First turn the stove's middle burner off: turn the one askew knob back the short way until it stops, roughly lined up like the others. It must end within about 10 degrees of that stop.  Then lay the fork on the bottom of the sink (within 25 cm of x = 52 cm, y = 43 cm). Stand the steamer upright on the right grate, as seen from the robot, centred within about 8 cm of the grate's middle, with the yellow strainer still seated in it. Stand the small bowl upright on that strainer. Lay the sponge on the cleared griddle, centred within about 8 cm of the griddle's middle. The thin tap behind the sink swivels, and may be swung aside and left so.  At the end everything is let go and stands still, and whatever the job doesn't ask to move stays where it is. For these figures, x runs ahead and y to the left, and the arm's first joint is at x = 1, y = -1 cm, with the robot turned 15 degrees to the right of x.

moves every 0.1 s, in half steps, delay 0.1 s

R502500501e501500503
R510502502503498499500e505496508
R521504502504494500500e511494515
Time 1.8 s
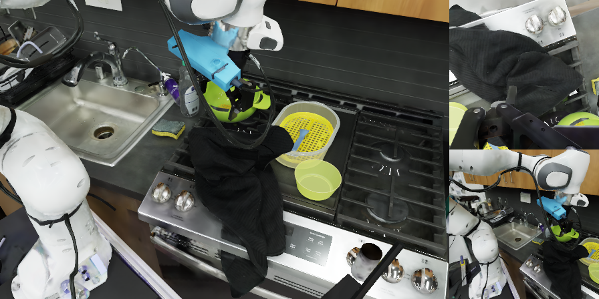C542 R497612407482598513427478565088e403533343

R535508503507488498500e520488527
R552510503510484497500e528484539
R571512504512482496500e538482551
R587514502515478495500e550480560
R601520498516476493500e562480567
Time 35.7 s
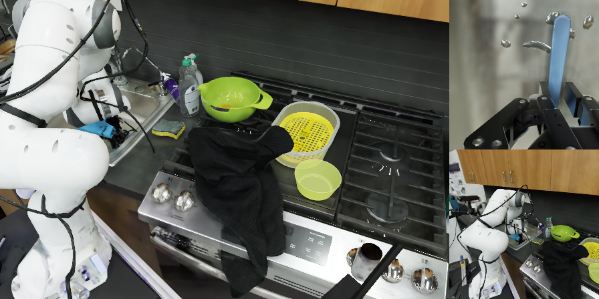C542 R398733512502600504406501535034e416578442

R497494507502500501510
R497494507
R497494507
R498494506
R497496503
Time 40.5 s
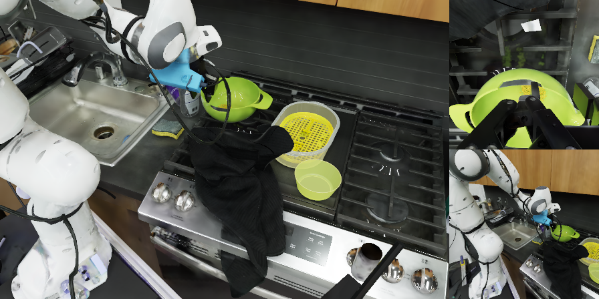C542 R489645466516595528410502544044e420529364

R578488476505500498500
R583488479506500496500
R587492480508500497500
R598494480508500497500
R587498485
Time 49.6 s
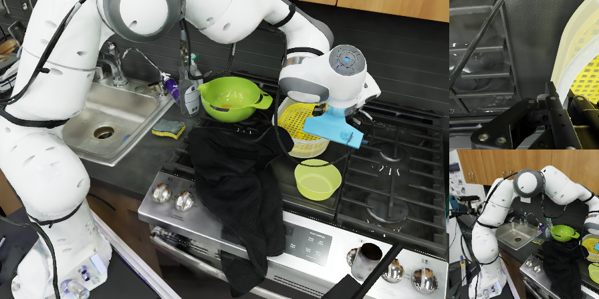C542 R583655451521587545411498546010e463552400

R528468494
R517488489
R515492489
R515490489
R514488491
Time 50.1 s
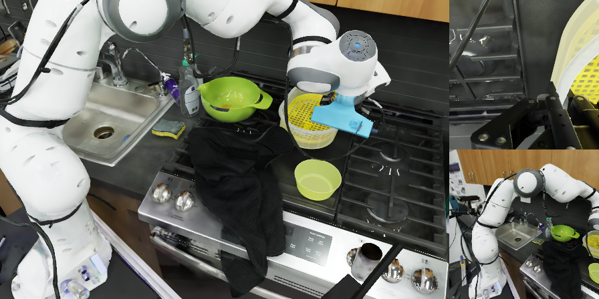C542 R585653451522587544412499547010e464552400

R510490495
R504494500
hold
hold
hold
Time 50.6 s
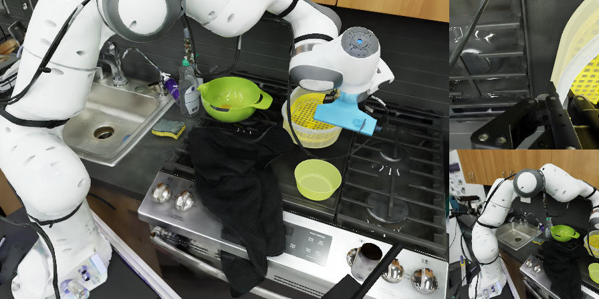C542 R587651451523587544412500547010e465553399

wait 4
R525496484502502501490
R551494468502504501490
R575492456502506501490
R572494459500506500490
R576498459500506500490
R580500460500506500490
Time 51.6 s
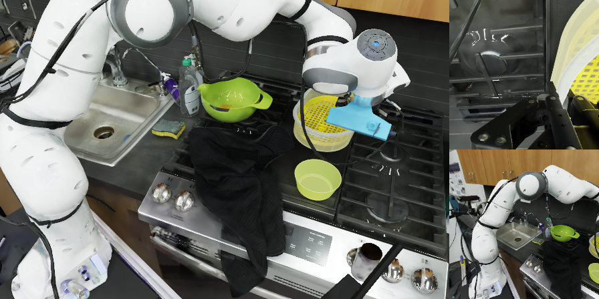C542 R596650443525587543414500550010e469556399

R587500459502508501490
R576500465502506501490
R578504459500506500490
R579504456500506500490
R585506451500508500490
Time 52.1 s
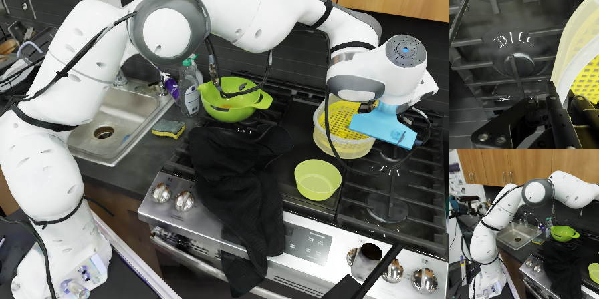C542 R610650434527587541416500555010e477564396

R574506458502506501490
R574510453503506499490
R577512450503506499490
R581512446503506499490
R571510455503506499490
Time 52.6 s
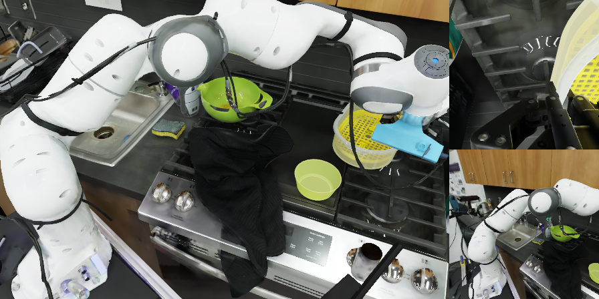C542 R620651425528587540418500558010e484572393

R565526461
R556538470503504499490
R550544476
R546542481
R540534485504502500490
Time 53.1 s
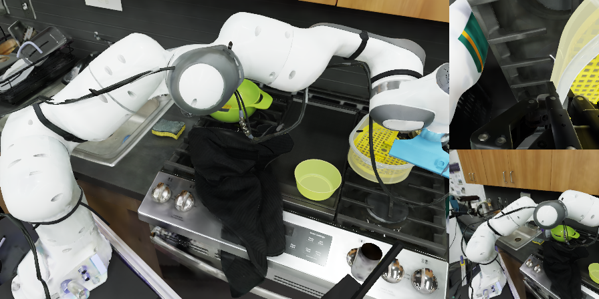C542 R628658418529588538420501560010e490583389

R534520490507502498490
R526516495507502498490
R520512499507502498490
R515512501507502498490
R512510502507502498490
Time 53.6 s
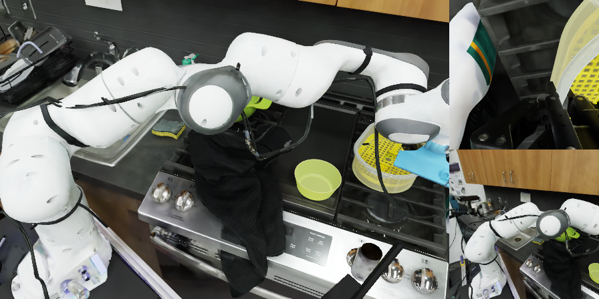C542 R631663416529588537420500561010e493590387

R511510500507500498490
R511512500507500498490
R511512498507500498490
R510512497505500498490
R509510499505500498490
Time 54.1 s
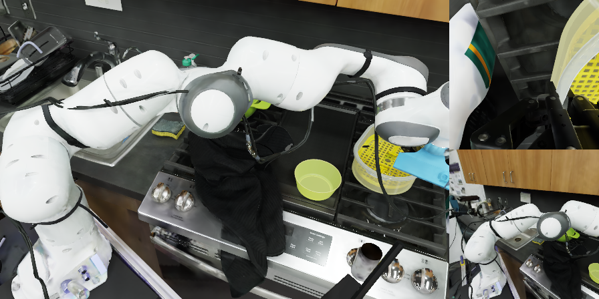C542 R632664416529588538420500561010e494591387

R509508499505502498490
R509508499505502498490
R509508499505502498490
R509506499505500498490
R509504499
R506502500
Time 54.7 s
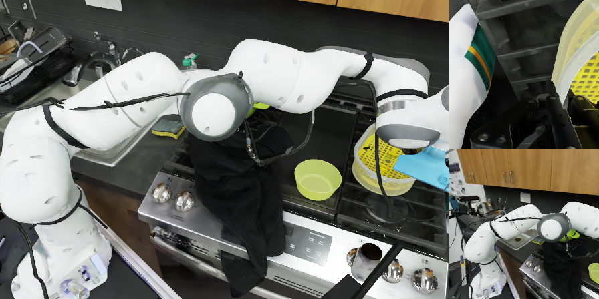C542 R632665416529587539421499561010e494592386

R504502500
R503502499
R503502499
hold
hold
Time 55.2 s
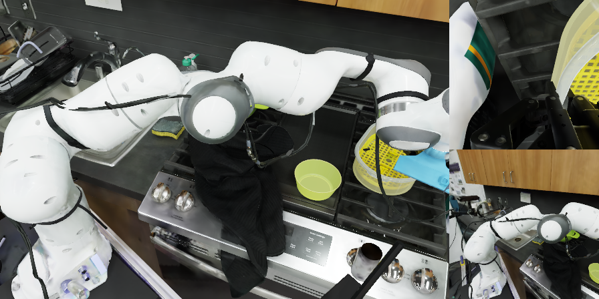C542 R633665417529587540421499561010e494593386

R501502498
R501502496
R501502496
R501502496498500499534
R501502496498500499534
